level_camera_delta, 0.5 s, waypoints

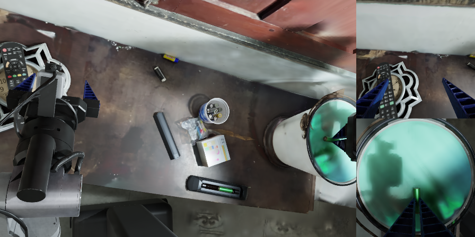R 680 608 15, 34 94 -5, -15 0 -99, 9. L -36 665 141, 7 60 80, 100 -1 -8, 103. Camera 866, 33 94 9, 94 -33 0

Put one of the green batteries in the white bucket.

R499501500501499500517
